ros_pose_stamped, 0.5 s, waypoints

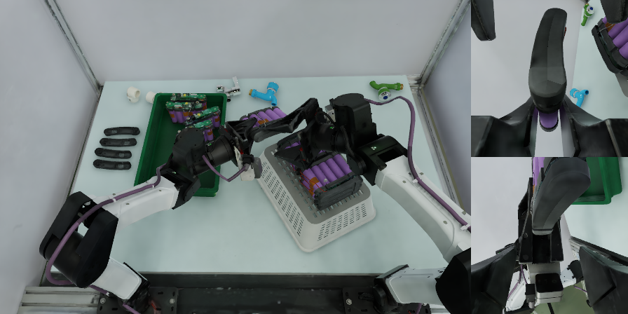R 300 -45 288, 51 74 -44, -31 -32 -90, 72. L 362 7 258, 49 -87 -2, -34 -17 -92, 22. Camera -177 4 963, 54 6 -84, 2 -100 -6
right_pose: {position: {x: 0.3000, y: -0.0454, z: 0.2877}, orientation: {x: -0.800, y: 0.284, z: -0.138, w: 0.510}}
right_gripper: {position: 0.0723}
left_pose: {position: {x: 0.3617, y: 0.0067, z: 0.2575}, orientation: {x: -0.311, y: 0.645, z: -0.697, w: 0.041}}
left_gripper: {position: 0.0216}

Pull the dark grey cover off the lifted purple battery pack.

right_pose: {position: {x: 0.3302, y: -0.0257, z: 0.2731}, orientation: {x: -0.783, y: 0.272, z: -0.123, w: 0.546}}
right_gripper: {position: 0.0718}
left_gripper: {position: 0.0000}
